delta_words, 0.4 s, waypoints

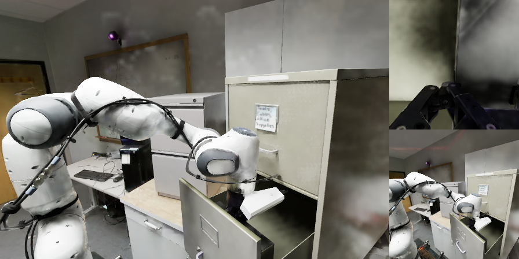R 110 475 548, -6 99 11, -86 0 -51, 55. Camera 756, -1 23 97, 100 5 0

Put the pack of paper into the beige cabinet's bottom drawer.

R left 1 down 11 near 8 ccw 2 open 23
